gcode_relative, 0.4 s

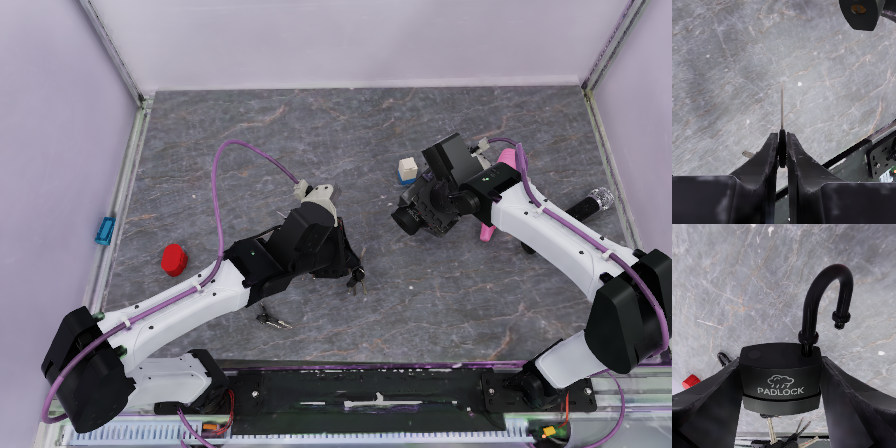R 311 -89 146, 48 18 -86, -58 -67 -46, 53. L 211 32 149, 51 -54 -67, -24 -83 50, 5. Camera -160 37 979, 47 3 -88, 0 -100 -3

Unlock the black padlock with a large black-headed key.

T1 G91 G1 X-0.2 Y-0.2 Z-0.1 A0.0 B0.0 C0.0 S39.7
T2 G91 G1 X11.8 Y-9.9 Z-16.4 A18.1 B-3.9 C7.3 S0.0
